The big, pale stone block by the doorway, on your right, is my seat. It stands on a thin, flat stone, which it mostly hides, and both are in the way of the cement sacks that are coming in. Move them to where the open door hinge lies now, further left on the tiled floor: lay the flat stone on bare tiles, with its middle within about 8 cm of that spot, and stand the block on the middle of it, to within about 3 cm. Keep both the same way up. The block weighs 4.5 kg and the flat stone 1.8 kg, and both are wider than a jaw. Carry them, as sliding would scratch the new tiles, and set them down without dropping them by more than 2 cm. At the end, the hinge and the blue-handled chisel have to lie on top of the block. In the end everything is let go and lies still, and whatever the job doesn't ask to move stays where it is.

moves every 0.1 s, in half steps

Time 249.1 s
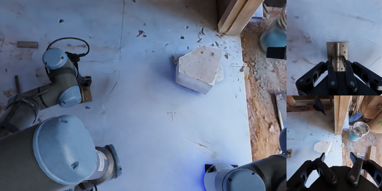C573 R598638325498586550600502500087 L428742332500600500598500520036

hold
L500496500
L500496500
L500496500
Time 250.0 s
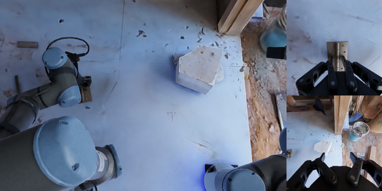C573 R598638325498586550600502500087 L428741332500600499598500520027

L500498500500500500465
L498498501500500500480
L500500500500500500488
L500500500500500500488
L500492500500500500488
L498484501
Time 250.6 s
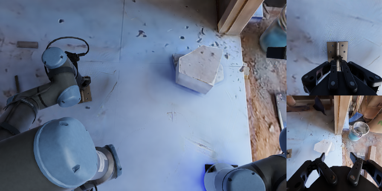C573 R598638325498586550600502500087 L428740332500600499598500520012

L488470500
L481462500
L461458499
L448460498
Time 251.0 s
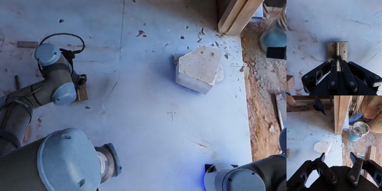C573 R598638325498586550600502500087 L424734332500600499598500520012

L448474498
L458484498
L467492500
L466492498
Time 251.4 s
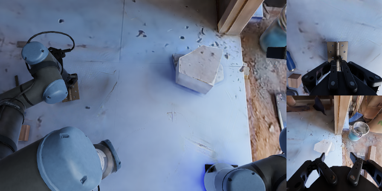C573 R598638325498586550600502500087 L417731332500600499598500520012

L467492500
L473494498
L474496500
L473500498
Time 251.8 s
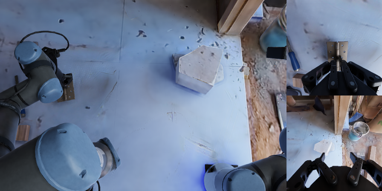C573 R598638325498586550600502500087 L412730331500600499598500520012

L466502498
L466502498
L464502499
L467500500
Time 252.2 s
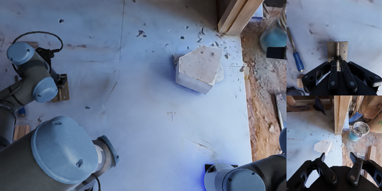C573 R598638325498586550600502500087 L406730331500600499598500520012

L467504500
L468506499
L467510500
L467508500
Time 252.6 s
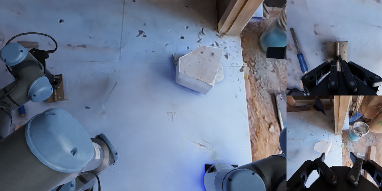C573 R598638325498586550600502500087 L401731331500600499598500520012

L467508500
L474506500
L477510498
L478510500
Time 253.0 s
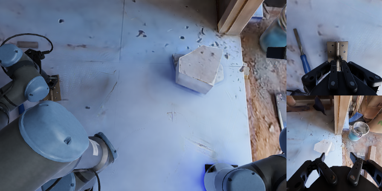C573 R598638325498586550600502500087 L396733331500600499598500520012

L477512498
L480512499
L481510500
L484510501
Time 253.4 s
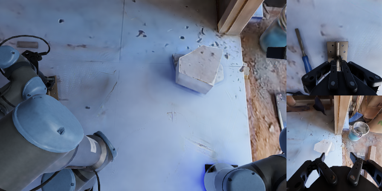C573 R598638325498586550600502500087 L392735330500600499598500520012

L487506501
L488508500
L490508499
L490510499
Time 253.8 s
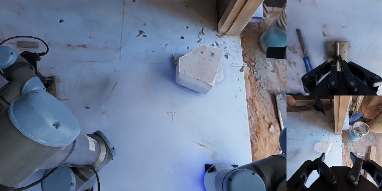C573 R598638325498586550600502500087 L390736330500600499598500520012

L492508498
L493508500
L493508500
L494508499
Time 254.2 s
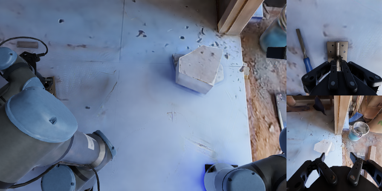C573 R598638325498586550600502500087 L389738330500600499598500520012

L494506499
L497504499
L496504500
L496504500
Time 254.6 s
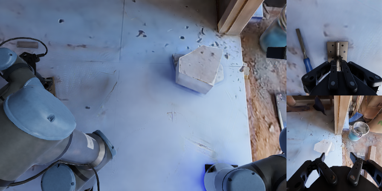C573 R598638325498586550600502500087 L388738330500600499598500520012

L496506500
L496506500
L496506500
L497506499
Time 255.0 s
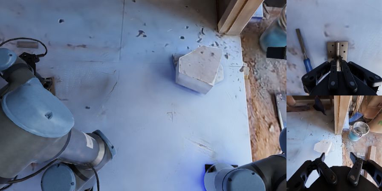C573 R598638325498586550600502500087 L388739330500600499598500520012

L497506499
L499504498
L497504499
L499504498
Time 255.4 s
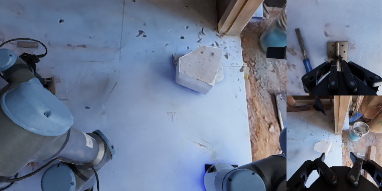C573 R598638325498586550600502500087 L387740330500600499598500520012

L497506499
L497504499
L497504499
hold
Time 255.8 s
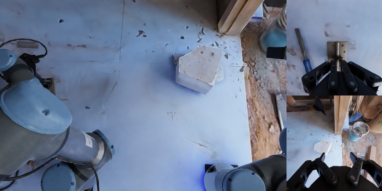C573 R598638325498586550600502500087 L387740330500600499598500520012

hold
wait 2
L500502500500500500540
L500502500500500500540
L500500500500500500540
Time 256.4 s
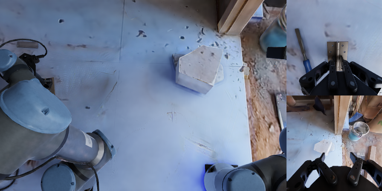C573 R598638325498586550600502500087 L387741330500600499598500520028

L502498499500500500538
L502488499500500500526
L500480500500500500514
L512460500
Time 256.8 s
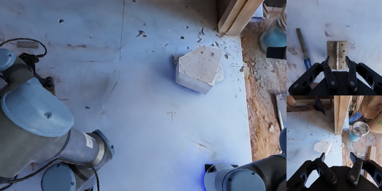C573 R598638325498586550600502500087 L387739330500600499598500520060

L523446502
L562432503506512498500
L587430506512524497500
L610428505516532495500
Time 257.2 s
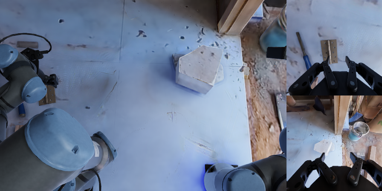C573 R598638325498586550600502500087 L398727330502600504599498511060

L610428505515532493500
L612428504515532493500
L612430504515532493500
L612430504515532493500
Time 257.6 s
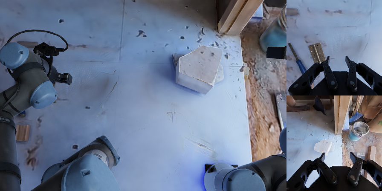C573 R598638325498586550600502500087 L418714331507599512599494491060

L612430504513532494500
L610426505516534495500
L610426505516532495500
L572452504509522496500
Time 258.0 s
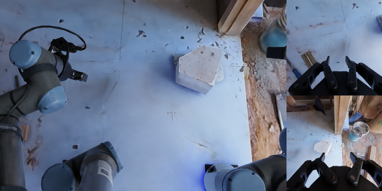C573 R598638325498586550600502500087 L438702332514597518595492471060

L532478501503508498500
hold
hold
hold
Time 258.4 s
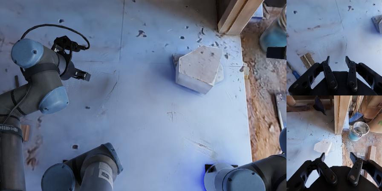C573 R598638325498586550600502500087 L439701332514597519595492469060

hold
L510502505502504499500
L536504522504510500500
L574510545510522501500
L619514563514530500500
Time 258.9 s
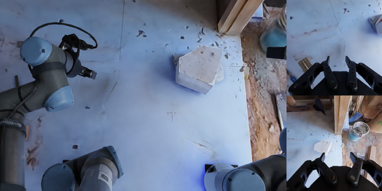C573 R598638325498586550600502500087 L448702337516596521592493461060

L660518568519540497500
L700522559521546496500
L729526538522550493500
L746530513522550490500
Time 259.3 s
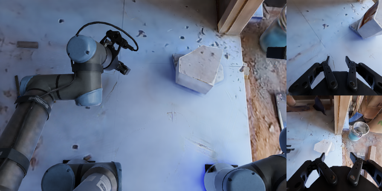C573 R598638325498586550600502500087 L478705346524593527579497439060

L748530483520550487500
L735530458517546486500
L706526443514540489500
L658522443510532489500
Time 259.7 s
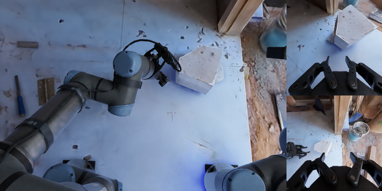C573 R598638325498586550600502500087 L524711339541587527557500418060

L602514458506520494500
L545506481502510496500
L512500497
hold
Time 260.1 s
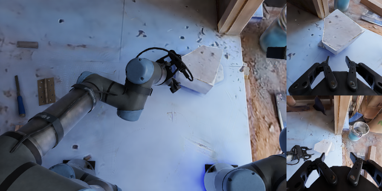C573 R598638325498586550600502500087 L533712335545586526551500414060

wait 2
R500500500
R498504504499496498500
R495508508495490496500
R493514514494484494500
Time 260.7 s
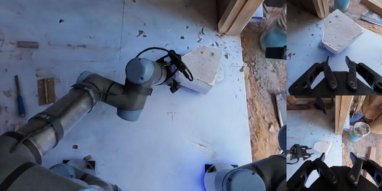C573 R597639325498587549600500504087 L533712335545586526551500414060

R492518517490480492500
R490524521489476490500
R486528523488472489500
R486532526488468489500
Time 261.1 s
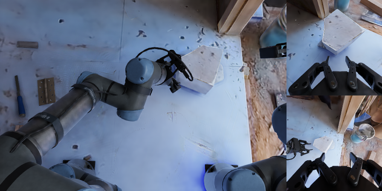C573 R595643329496590543598495519087 L533712335545586526551500414060

R483536530486464490500
R484540534485460491500
R485546536485456491500
R485548536485454491500
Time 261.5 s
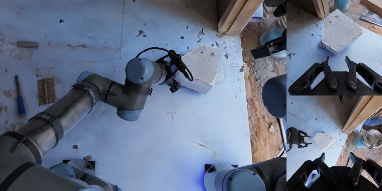C573 R592650335492594533589492544087 L533712335545586526551500414060

R486552538484452494500
R484554539483450496500
R487560539484448498500
R486562540486446500500
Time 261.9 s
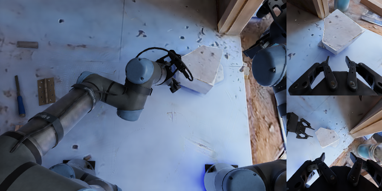C573 R589661342486597520571496571087 L533712335545586526551500414060

R487566539487446501500
R490566540489444505500
R491570537488446508500
R493570538490446511500
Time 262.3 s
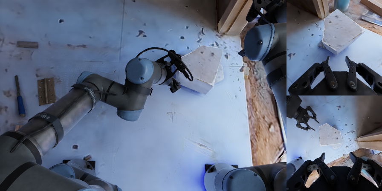C573 R587673349478597506543504590087 L533712335545586526551500414060

R494572535491448513500
R496572534494448513500
R495570532495450515500
R496570531496454517500
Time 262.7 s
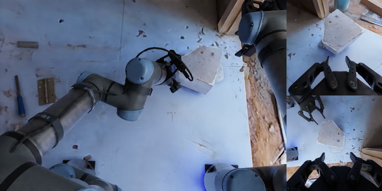C573 R586685355470595494511509599087 L533712335545586526551500414060

R500568529499456520500
R500568526499458520500
R501564523501460521500
R501562521500464519500
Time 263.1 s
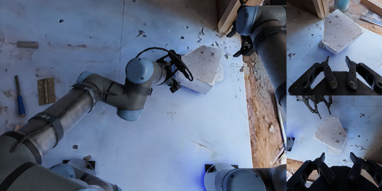C573 R586697359461591485484509598087 L533712335545586526551500414060

R502556518503470519500
R502552518504472517500
R503546515504476517500
R501542513504478514500
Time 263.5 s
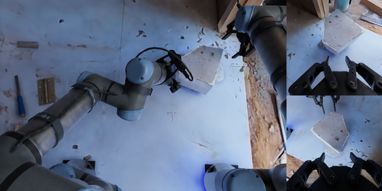C573 R586706362455587480466505594087 L533712335545586526551500414060

R502536511504484514500
R503530508502486511500
R503522505501490509500
R501512502500494504500
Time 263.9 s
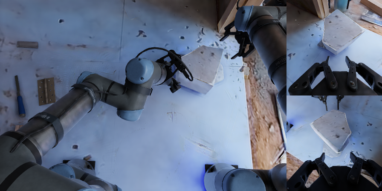C573 R587711364451584477458501591087 L533712335545586526551500414060

R500506500
hold
hold
hold
hold
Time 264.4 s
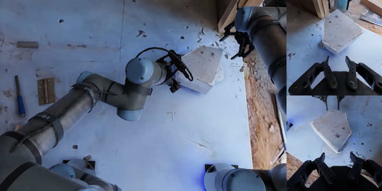C573 R587712364451584477458500591087 L533712335545586526551500414060

R496506500501500497472 L505506504499500503500
R491512501502498496472 L510512508
R488516500503498493473 L515516509498500504500
R491512501504498495489 L513516509498500504500
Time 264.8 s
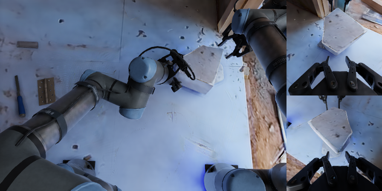C573 R585714364453585478457500591059 L535714336543586526551500414060

R491510501503500493500 L513514509
R493508500504500495500 L509514506498500504500
R493506500 L510512505
R493504500502498496500 L510510505498500504500
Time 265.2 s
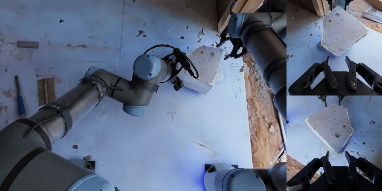C573 R584716364455587479458500591060 L537717338542588525551500414060

R494504502 L508510505
R493506500502498496500 L508508505
R496504500 L506508501
R496502500 L506504501
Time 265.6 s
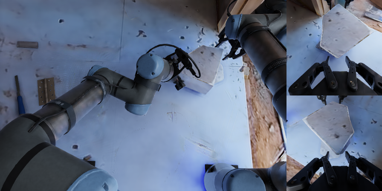C573 R583717364457588479457500590060 L538718338541588524551500414060

R496500500 L504502502
R494500499 L505502504
R493502497 L507504503
R493500497 L506504501
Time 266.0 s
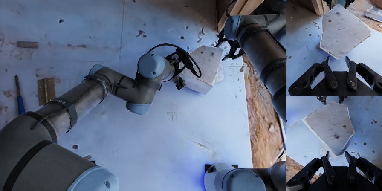C573 R583718363457588479457500590060 L539718339541588524551500414060

R493500497 L506504501
R494498499 L504502502
R494498499 L504502502
R493498497 L504502502
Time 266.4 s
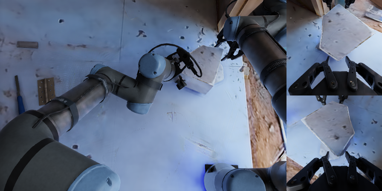C573 R582718363457588480457500590060 L539719339541588524551500414060

R493498497 L506502501
R492498495 L506500501
R492498495 L506500501
R492498495 L504500502
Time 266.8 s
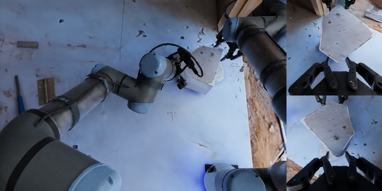C573 R581718363457588480457500590060 L540719340541588524551500414060

R492498495 L504500502
R500500500 L500500500
R500500500 L500500500
R501500502 L494506499
